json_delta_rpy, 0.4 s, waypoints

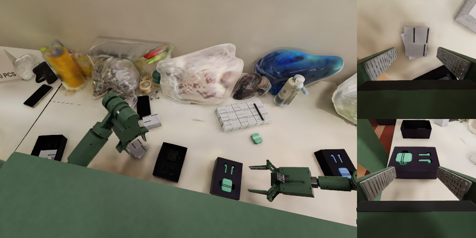R 340 -247 77, 4 77 -64, 100 -5 0, 85. L 390 277 60, -2 -3 -100, 82 -58 0, 85. Base. Head 12 58. Camera 116 12 828, 52 11 -85, 20 -98 0

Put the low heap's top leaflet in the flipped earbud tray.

{"right": {"position": {"x": 0.0, "y": -0.1, "z": 0.0}}, "left": {"position": {"x": 3.6, "y": 3.4, "z": 2.4}, "rotation": {"roll": 1.8, "pitch": -1.2, "yaw": -1.1}}, "head": {"pan": -0.2, "tilt": -0.1}}
